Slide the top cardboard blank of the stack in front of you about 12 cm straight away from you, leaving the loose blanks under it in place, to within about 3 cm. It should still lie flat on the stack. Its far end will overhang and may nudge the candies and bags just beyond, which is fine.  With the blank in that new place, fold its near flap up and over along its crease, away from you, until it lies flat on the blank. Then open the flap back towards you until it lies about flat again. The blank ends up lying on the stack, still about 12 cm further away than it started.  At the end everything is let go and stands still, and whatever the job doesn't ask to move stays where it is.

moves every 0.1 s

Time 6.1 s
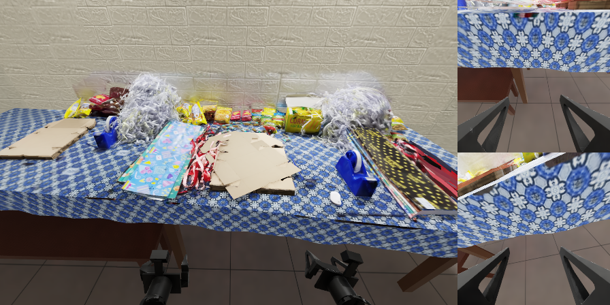C536 R575657325499535594595531490089e551645169 L453658325500538593600501500089e458646166 E500536

R500493500e500493500 L500493500e500493500 B500500502
R499487500e500486500 L499484500e501486500
R499481500e500480500 L500478500e501480500
R499479500e500478500 L500477500e500478500
R499478500e499477500 L500476500e500478500
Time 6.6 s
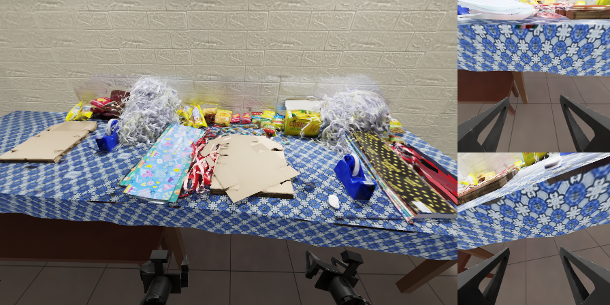C535 R573657325500535594594531488089e548646169 L452659326501538593600501499089e455647168 E500536

R499478500e499477500 L499476500e500477500
R500478500e500477500 L500476500e501477500
R500478500e500477500 L500476500e501477500
R499478500e500478500 L500476500e501478500
R499478500e500478500 L499477500e500478500
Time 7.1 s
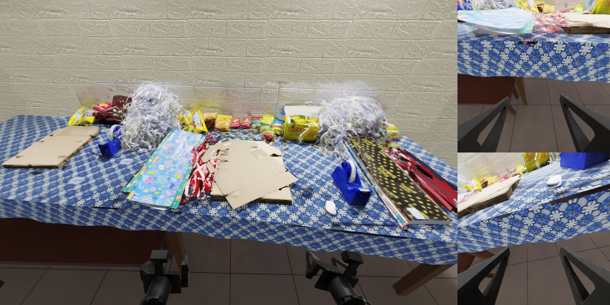C536 R577657326498535594595531491089e555646169 L456658324499538593600501501089e462646166 E500536

R500478500e500477500 L499477500e500477500
R500478500e500477500 L500476500e500477500
R500478500e500477500 L500476500e501477500
R499478500e500477500 L499476500e501478500
R499478500e500477500 L499476500e500478500
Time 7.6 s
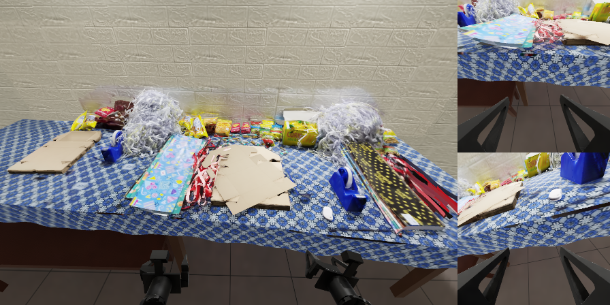C536 R577660324500535594595531489089e552649167 L455661324501538593600501499089e459649166 E500536

R500477500e500477500 L500476500e500477500
R500477500e500477500 L500476500e500477500
R500477500e500477500 L500476500e501477500
R500478500e500478500 L500476500e501478500
R500478500e500478500 L499477500e501478500
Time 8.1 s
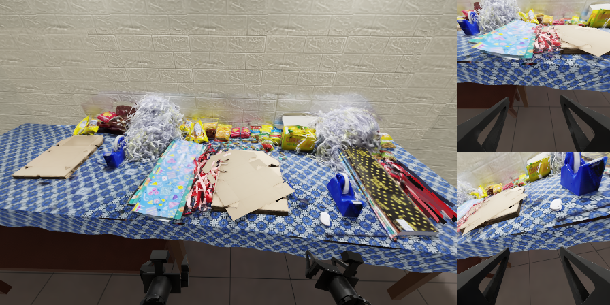C536 R575657323499535594595531489089e551645167 L453658323500538593600501500089e458646164 E500536

R500478500e500478500 L499477500e500478500
R499477500e500477500 L500477500e500477500
R500477500e500477500 L500476500e500477500
R500477500e500477500 L500476500e500477500
R500478500e500477500 L499476500e501477500
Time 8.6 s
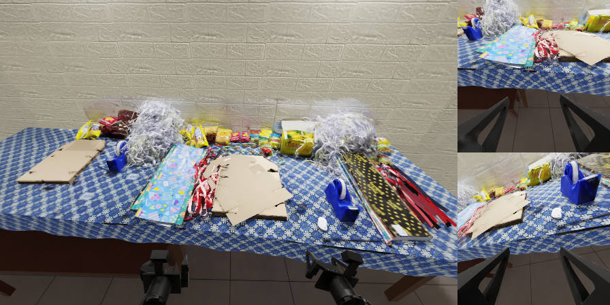C535 R576654322500535594595531489089e551643165 L455656322501538593600501499089e458643163 E500536

R500478500e500477500 L500476500e501477500
R500477500e500477500 L500476500e501477500
R500477500e500478500 L500476500e500478500
R500477500e500478500 L499476500e500478500
R500478500e500477500 L500477500e500478500
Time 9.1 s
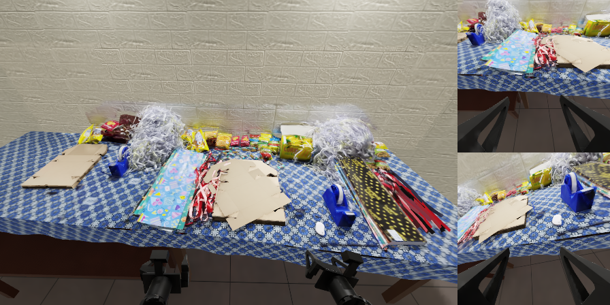C536 R578654321500535594595531489089e553643164 L457655322501538593600501499089e460643163 E500536

R500478500e500477500 L500477500e501477500
R500480500e500480500 L500479500e501480500
R500487500e500487500 L499485500e501487500
R500494500e500493500 L499492500e500493500
R500498500e500497500 L500497500e500497500
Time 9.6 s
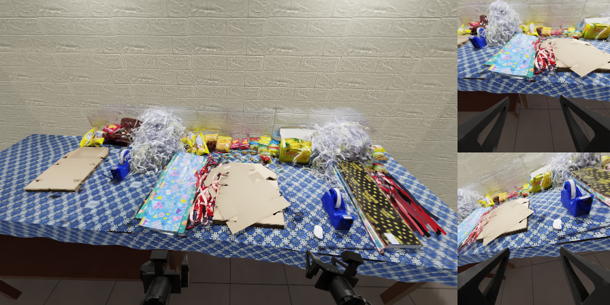C535 R575656326500535594594531489089e550645169 L454658326501538593600501499089e456646168 E500536

Re500498500 L500498500e500498500
Re500498500 L500497500e501499500
L500497500
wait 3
B505500500
B510500500
B515500500
B518500500
B520500500
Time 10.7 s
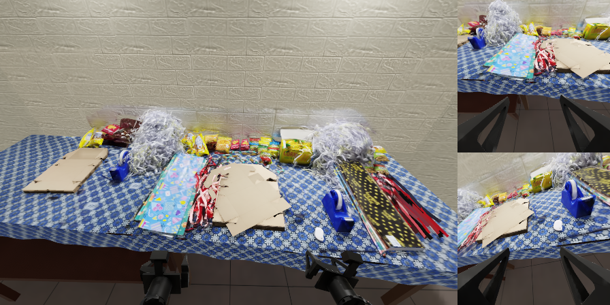C535 R576655325499535594595531490089e553643168 L455656324500538593600501500089e460644165 E500536

B520500500
B520500500
B520500500
B520500500
B520500500
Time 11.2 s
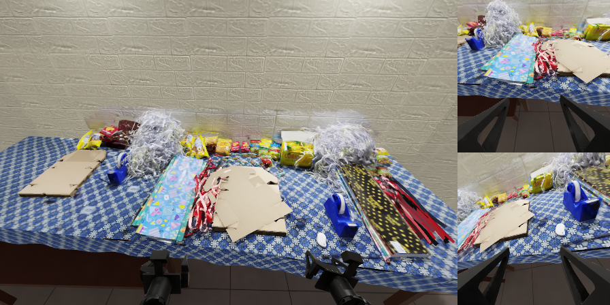C536 R575657326498535594595531490089e552645169 L454658325499538593600501500089e459646166 E500536

B520500500
B521500500
B521500500
B521500500
B520500500
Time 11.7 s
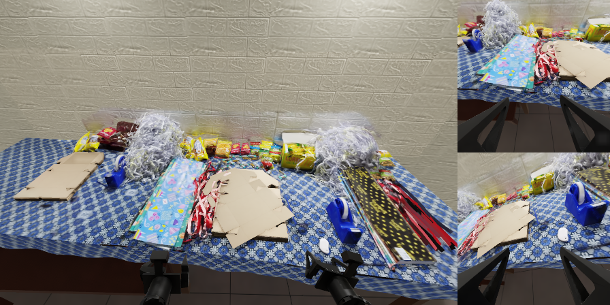C536 R576656326499535594595531490089e553645169 L455658325500538593600501500089e460645166 E500536

B520500500
B520500500
B520500500
B520500500
B520500500
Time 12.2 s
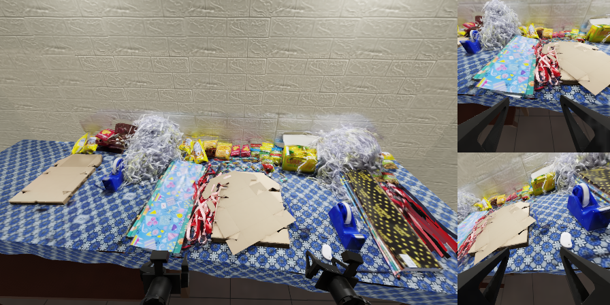C535 R573657328498535594595531490089e550646171 L451659326499538593600501501089e457646167 E500536

B520500500
B520500500
B520500500
B520500500
B520500500
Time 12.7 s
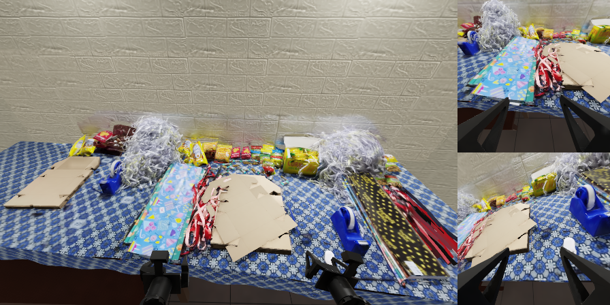C535 R575656326499535594595531490089e552645169 L454658325500538593600501500089e458645166 E500536

B520500500
B521500500
B521500500
B521500500
B520500500
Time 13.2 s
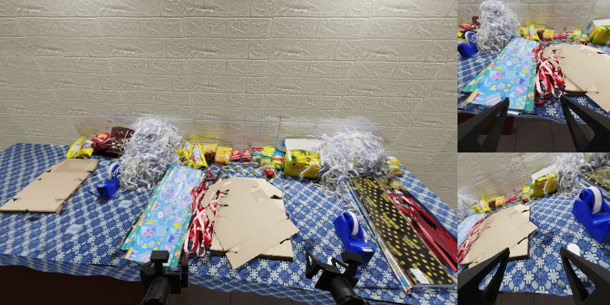C536 R575659322499535594595531490089e552647165 L453660321500538593600501500089e458648162 E500536

B520500500
B520500500
B520500500
B520500500
B520500500
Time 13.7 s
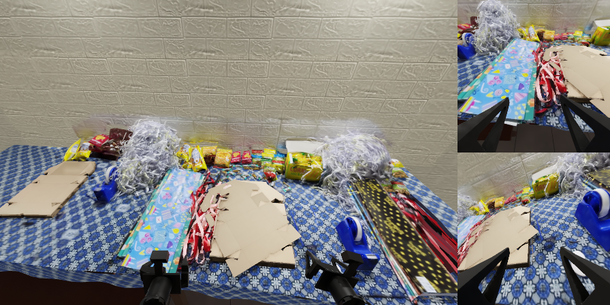C536 R577658326498535594595531490089e555646169 L456659324499538593600501501089e461647166 E500536

B520500500
B520500500
B520500500
B520500500
B516500500
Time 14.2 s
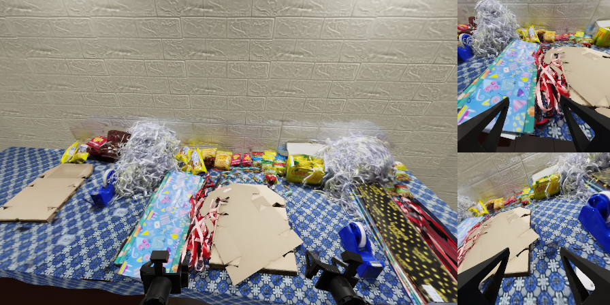C535 R574657327498535594595531490089e552645169 L453658325499538593600501501089e459646166 E500536

B511500500
B506500500
hold
hold
hold
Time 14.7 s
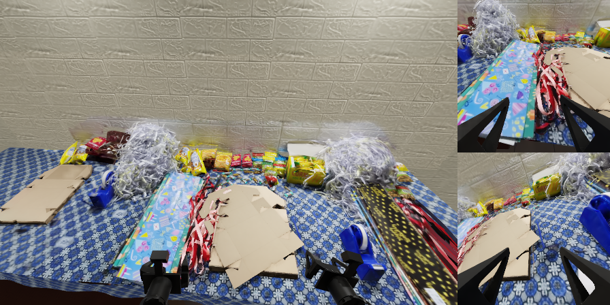C536 R575659321499535594595531490089e552647164 L454660320500538593600501500089e459648161 E500538

E501603
E501603
E500562
E500511
hold
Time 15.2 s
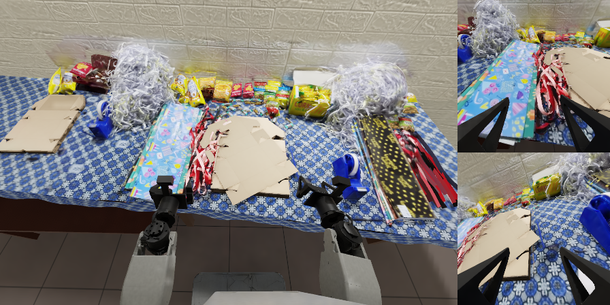C556 R574653323499535594595531489089e552642166 L453655323500538593600501500089e457643164 E500556

hold
R497497499500495494460 L505496504498503501460
R494496498500489488460 L510494507496506502460
R492495497501486484460e564500490 L514489511496508502465
R496495497501487483474e565498492 L515484514497508503486
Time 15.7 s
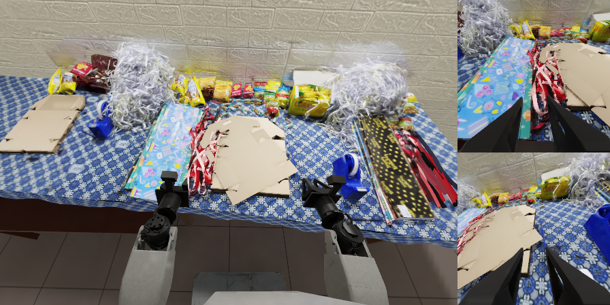C556 R572653323492536593598519501035e563642165 L457654325506544590600502493040e454644168 E500556

R490495496501486482490e561496495 L518485515497508503500
R486493496501484481500e556495498 L520486517496508503500
R485493495501485482500 L521486518496507503500
R486494495500486483500 L522485519497507503500
R484495495500487484500 L524487520497508503500
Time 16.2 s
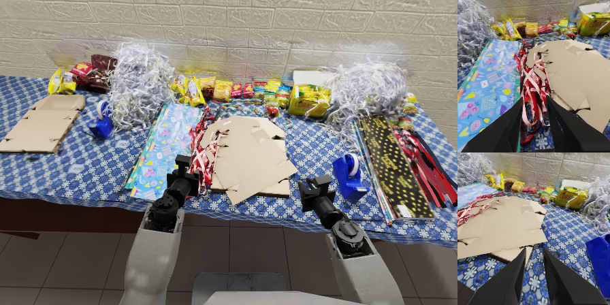C556 R564651321481539590596490525029e587641164 L468649332516551585598504479040e448648181 E500556

R482495496501487484500 L524488520496508503500
R481494496501486484500 L523490522496507503500
R480494497501486484500 L524491522496507503500
R480495497501487484500 L526493522496508503500
R478496497501487485500 L525494522496508503500
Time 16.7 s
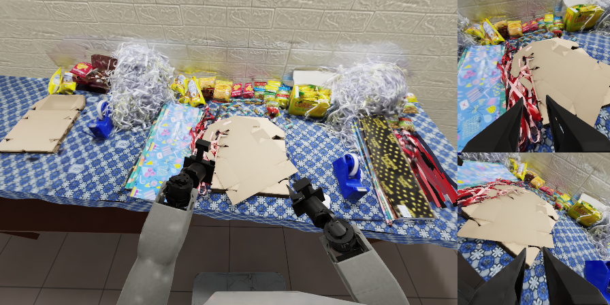C556 R552650318471544585582466546029e605638170 L482646341525557578594505466040e442650199 E500556

R477497497501487485500 L522497521496507503500e406475568
R478497498501487484500 L521501522494508505500e405467577
R478497499501487484500 L524506525492509506500e414463584
R478497500502487484500 L526507527492510507500e428461587
R479498501502487484500 L523510529492510507500e443462584
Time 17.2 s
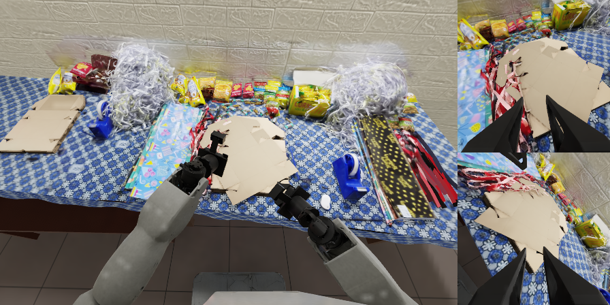C556 R539651315465552577558447562029e618637184 L494647346532562572590504456040e421644219 E500556

R478500500502487484500 L521513529492511507500e455463579
R480501502502487484500e515498536 L520517529492511507500e465464573
R480501503502487485500e509499535 L518518528492511507500e473465567
R482503503502488485500 L515520526493510506500e477466561
R481504503502488485500 L513521524493510506500e481467556
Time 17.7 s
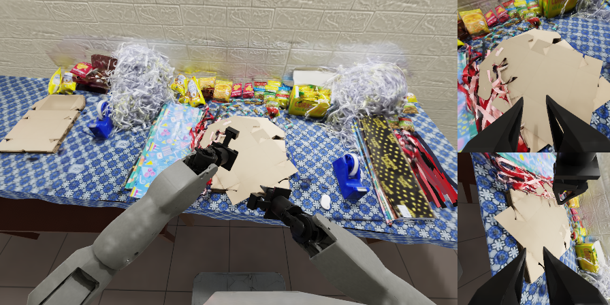C556 R526654313461561569526436572029e625636201 L503654352538570560583504444040e411635240 E500556

R484504504502488484500 L509521521494510505500e483468549
R487504507502488484500e500500535 L506521519494510505500e486470544
R488503508503488484500e496501531 L502519516495509504500e488471537
R486505505502488485500 L499517514496507504500e490474532
R483506501501487486500 L497514512496506503500
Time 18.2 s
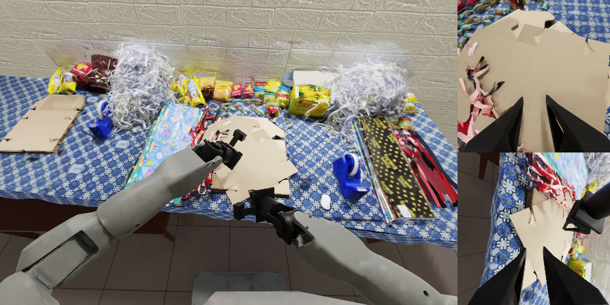C556 R518660311465572561491433574029e626635217 L508666356542578546572502431040e406624257 E500556

R488501508503487486500 L497512509496506502500
R492500510503488485500e493499527 L497512506496507503500
R492501507502487485500e490501523 L497513505496507503500e492476523
R494506504502493492500 L492512502498503502500e488478515
R495511501500497498500 L486509501
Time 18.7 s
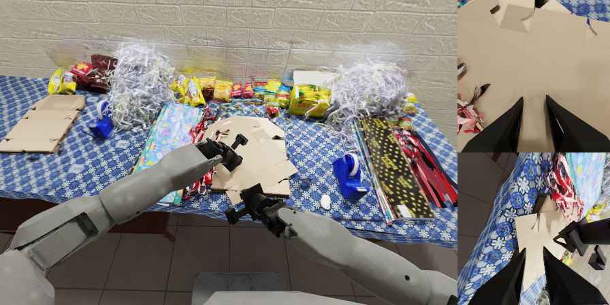C556 R514663313469576557464435567029e624635228 L508674356544582536565498424040e404617265 E500556

R501512502 L483507500
R502513500 L485513495
R501510499 L488514492e489490498
R500507500e496503492 L491513492e489488501
R500505500e495503492 L490508495
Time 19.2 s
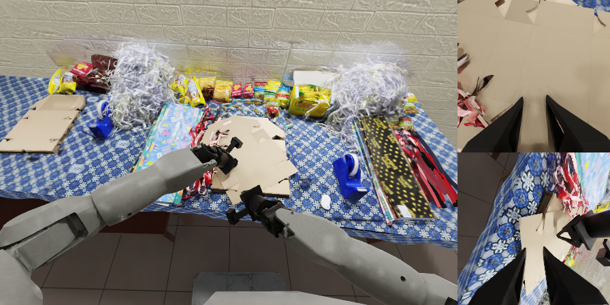C556 R515667314470576557464435568029e623636226 L504677355545581538565500424040e399614264 E500556

R500503499 L491507497
L491509496
R500500500 L490511494e493492501
R500501501 L489513493e492490501
L487514493
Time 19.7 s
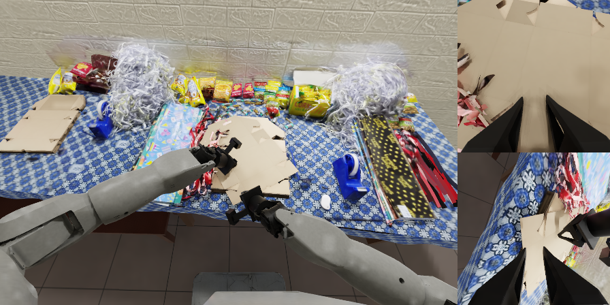C556 R515669314470577557464436568029e622637225 L504677355546579539565500424040e398612265 E500556

L488515492498500503500
L488515492498500503500
L488515492497500503500
L488515492497499504500
L488515492497499504500
L488515492497499504500
L488515492497499504500
L488515492497499504500
L488515492497499504500
R500507500 L488515492497499504500
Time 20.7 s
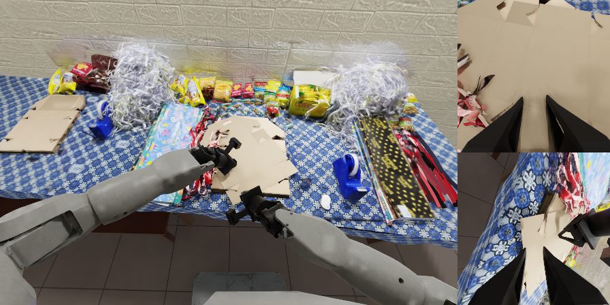C556 R514669314470576557464435568029e622637225 L504677355547579540565499424040e397611265 E500556

R500514500 L488515492497499504500
R500519499 L488515492497499504500
R499519499 L488515492497499504500
R497512503 L488515492497499504500
R496507507 L488515493497499504500
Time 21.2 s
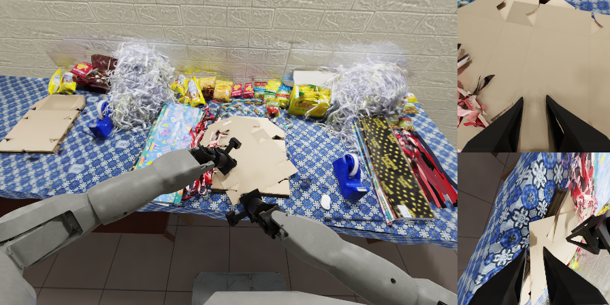C556 R514677315470577557464436568029e621638223 L504677355547579540565500424040e397611265 E500556

R494500508 L488515492497499504500
R495496509 L488515492497499504500
R496494506 L488515492497499504500
R499493503500500500494 L488515492497499504500
R500491500501500500494 L488515492497499504500
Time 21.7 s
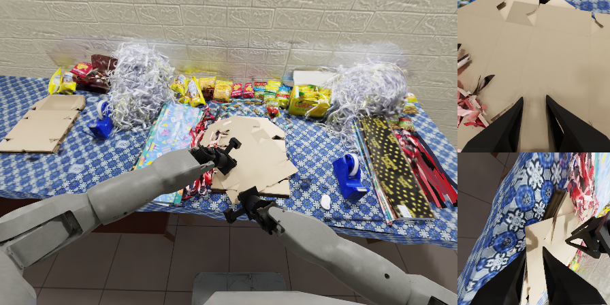C556 R513677317470577556464436568026e619639225 L504677355547579540565500424040e397611265 E500556

R501489500501501500487 L488515492497499504500
R501488499501500501490 L488515492497500504500
R501491500500500500494 L488515492497500504500
R500495501 L488515492497499504500
R501497501 L488515492497499503500
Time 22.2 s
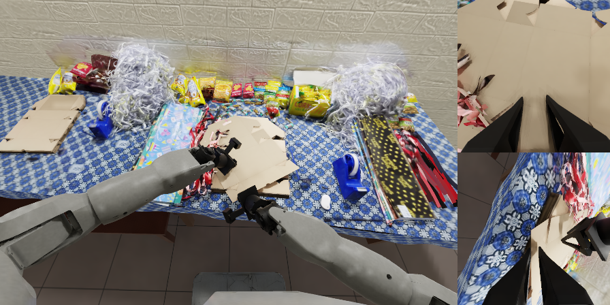C556 R512674316470577556464436568014e619638225 L504677355547579540565500424040e397611265 E500556

R501497501 L488515492497499503500
R501497501 L488515492497499504500
R501497501 L488515492497499504500
R500498501 L488515492497499504500
L488515492497499504500
L488515492497499504500
L488515492497499504500
L491510495497499504500
R500499501 L495505498497499504500
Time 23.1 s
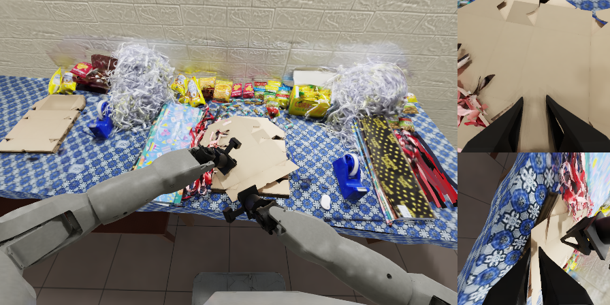C556 R512673317470577557464436568014e619638226 L504677355546580539565500424040e397611265 E500556

R501499503 L497500500497499503500
R500499504 L500495501498500502500
R500499508 L499490502e497487509
R500499512 L499486501e494484510
R501499522 L497483513
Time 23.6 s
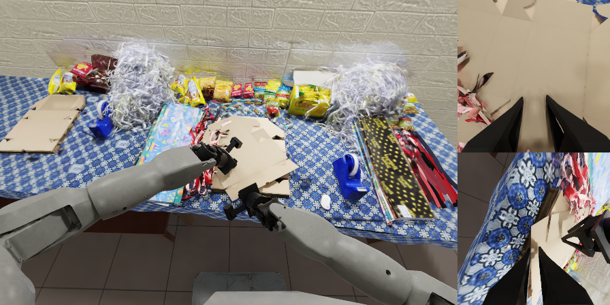C556 R513674320471577556464436568014e619638228 L504676354544582536565499424040e397608269 E500556

R501498527 L494482525
R499497528 L494487534
R498497527 L494491540
R498498523 L498492535e511485522
R498498522 L499493535e512485523
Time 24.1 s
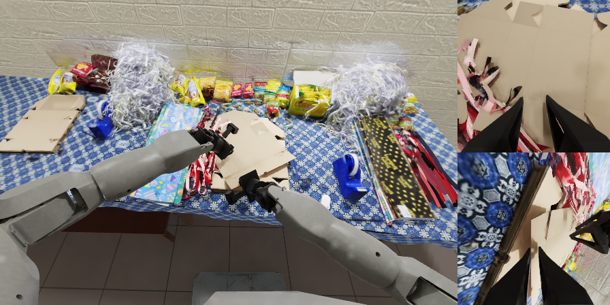C556 R514674332471577557464436568014e615638235 L500672369543582537565500424040e401603276 E500556

R499499522 L497494537
R499499523 L496494541
R499498523 L496496540
R498498520 L498499537
R498498517 L499502531
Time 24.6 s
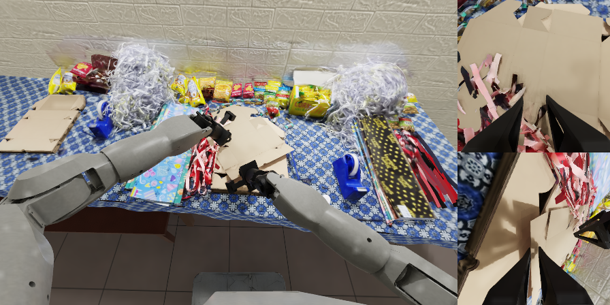C556 R514674342471577557464436568014e612638240 L498672387543582537566499425040e408600284 E500556

R498498510 L501500518
R498498507 L501499514
R498499506 L499501514
R499499506 L499502516
R499498506 L500500514e509492510
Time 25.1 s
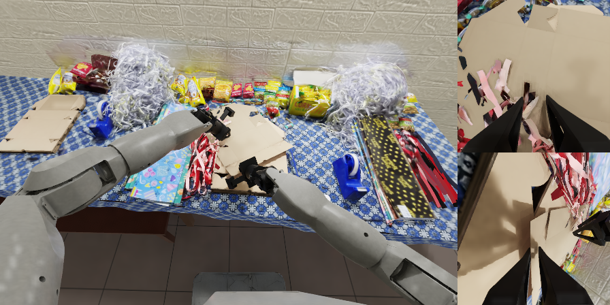C556 R514674345471577557464436568014e611638242 L497674394543582537566500425040e413599288 E500556

R498499505 L501499512e508492509
R498499503 L501497509
R498499503 L501497508
R498499503 L500499507
R498499503 L500501508
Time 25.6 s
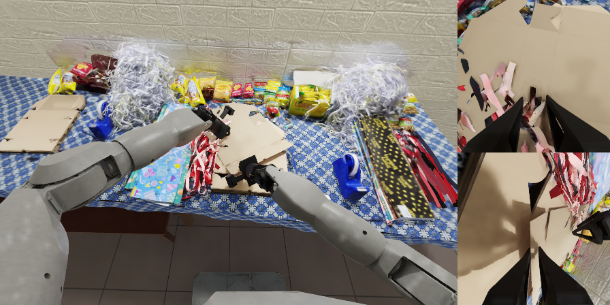C556 R514674347471577557464436568014e610638243 L497675397543582537566499425040e415598291 E500556

R498498503 L500500509
R498498502 L501499506
R498499501 L501498502
R499499501 L501498500
hold
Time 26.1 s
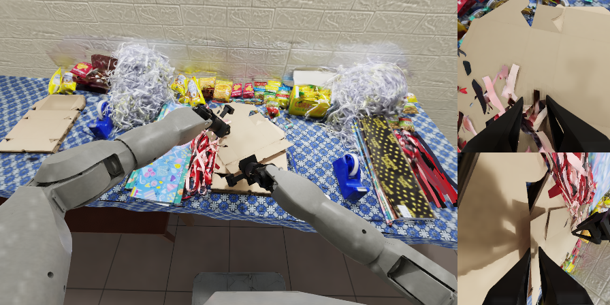C556 R514674348471577557464436568014e610638244 L497675399543582537566499425040e417598291 E500556

hold
hold
hold
hold
L500498501
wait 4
L499503498
L497506495
L494509493
L492511493
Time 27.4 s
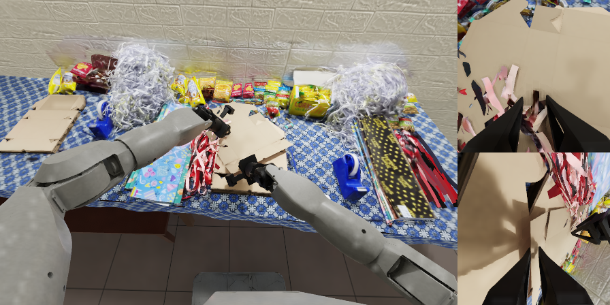C556 R514674348470577557464436568014e610638244 L497676398544581538565500424040e417598291 E500556

R499495498499500500504 L490515491
R498491497497500499500 L488516491
R501485505494500497508 L487518490
R503479514493500496507 L485523487
R510476527491501495509 L486521487497499502500
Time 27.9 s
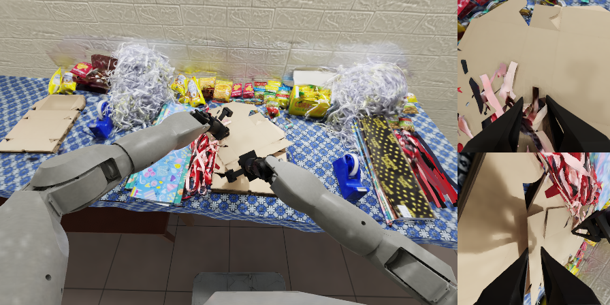C556 R515670349474584548461446574023e609636250 L496677398547579540565501424040e415599290 E500556

R515477534490501494507 L487520487496499503500
R512484526495500496500 L487520487496499503500
R511487525495500496506 L488520488496499503500
R514493524490500494505 L488520488496499503500
R514496524489500494500 L488520488496499504500
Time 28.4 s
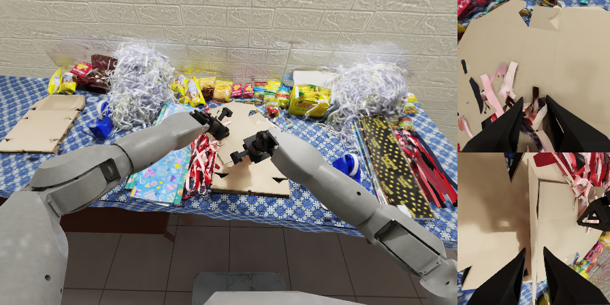C556 R522666361483593533457463582031e605630264 L496677398547579540565501424040e415599289 E500556

R514487533493500496500 L488520488496499504500
R516491533491500495500 L488520488496499503500
R517495531491501494500 L488520488496499503500
R515496532491501494500 L488520488496499503500
R514499532490500495500 L488520488496499504500
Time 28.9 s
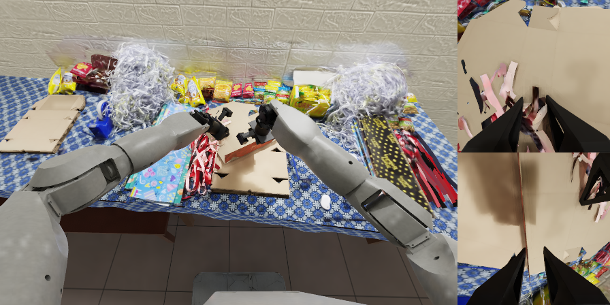C556 R530664376491598517455480587031e598621278 L496677398547579540565501424040e415599289 E500556

R511500526492500496500 L488520488496499504500
R507503524494500496500e485479525 L488520488496499503500
R504507524493500496500e480477527 L488520488496499503500
R503513523492500495500 L488520488496499503500
R499510521493500496500 L488520488496499503500
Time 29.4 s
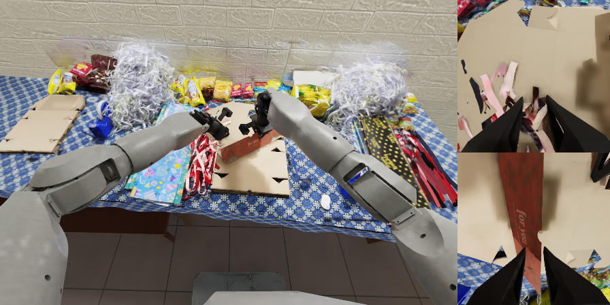C556 R534669387498600504454496589031e588613290 L496677398547579540565501424040e414599289 E500556

R495511514496500497500 L488520488496499503500
R493514508497500498500 L488520488496499503500
R495515503 L488520488496499503500
R498513502 L488520488496499503500
R499509501e499496503 L488520488496499503500
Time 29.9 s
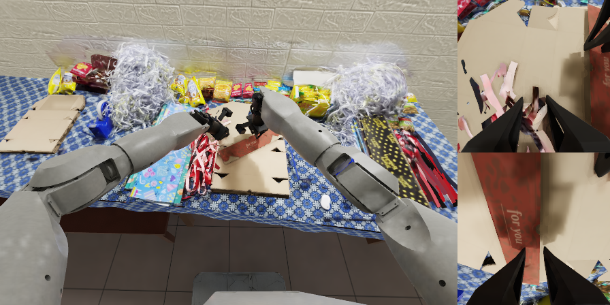C556 R532675390500600500453500588031e580610294 L496677398547579540565501424040e414599289 E500556

R501508501e501496502 L488520488496499503500
R503498498501500500540 L488520488496499503500
R505490497502501501540 L488520488496499503500
R506490492502500501540 L488520488496499503500
R510496490500501500526 L489520488496499503500
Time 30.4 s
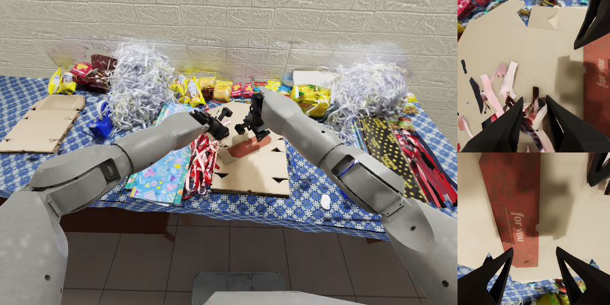C556 R531673389498600503452497588080e583610293 L496677398547579540565501424040e414599289 E500556

R511500488499501499514 L488520488496499503500
R506501492499501499505 L488520488496499503500
R503500494 L488520488496499503500
R504500493e513496499 L489520488496499503500
R504500492e515496498 L488520488496499503500
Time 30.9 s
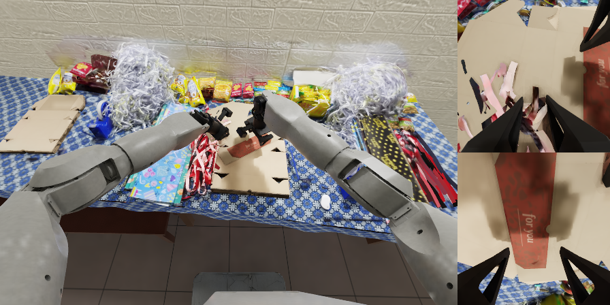C556 R532674385498600501453498588088e588611291 L496677398547579540565501424040e414599289 E500556

R509500493 L488520488496499503500
R508497497 L488520488496499503500
R504499498 L488520488496499503500
R502500499 L489520488496499503500
R502501498 L488520488496499503500
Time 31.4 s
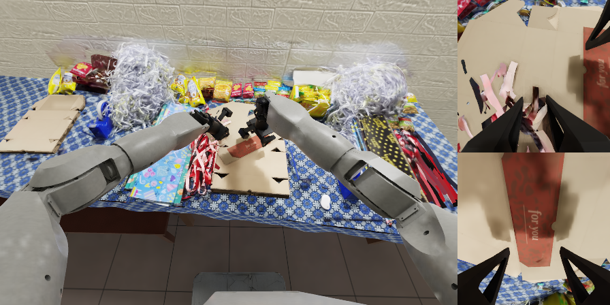C556 R534674384498600501453498588088e591611291 L496677398547579540565501424040e414599289 E500556

R501500498 L488520488496499503500
L488520488496499503500
L488520488496499503500
L488520488496499503500
L489520488496499503500
R500502501500499500500 L488520488496499503500
R500505502500498500500 L488520488496499503500
R500505501 L489520488496499503500
R500506501 L488520488496499503500
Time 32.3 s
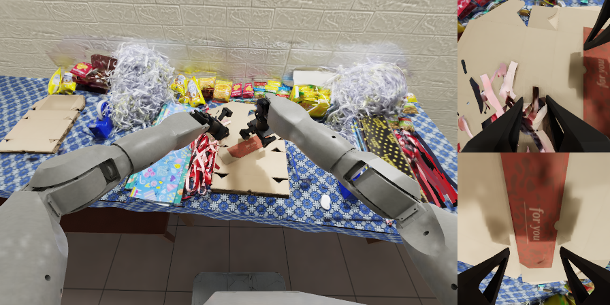C556 R536675384499600501453498588088e591611290 L496677398547579540565501424040e414599289 E500556

R500506501 L488520488496499503500
R499506500 L488520488496499503500
R499506499 L489520488496499503500
R499507500e502496502 L488520488496499503500
R499506500e502496502 L488520488496499503500
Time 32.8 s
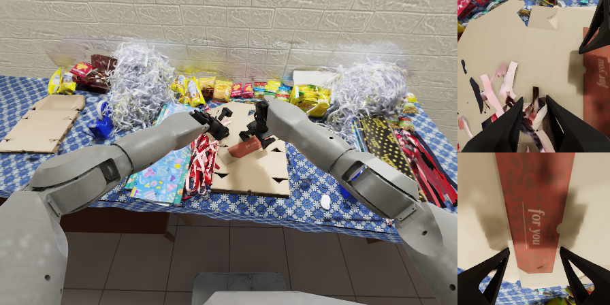C556 R535678385499600502452498588089e590611291 L496677398547579540565501424040e414599289 E500556

R500500500 L488520488496499503500
R500500500 L488520488496499503500
L489520488496499503500
L489520488496499503500
R501500500500500500495 L488520488496499503500
R500500500500500500495 L489520488496499503500
R501500500500500500492 L489520488496499503500
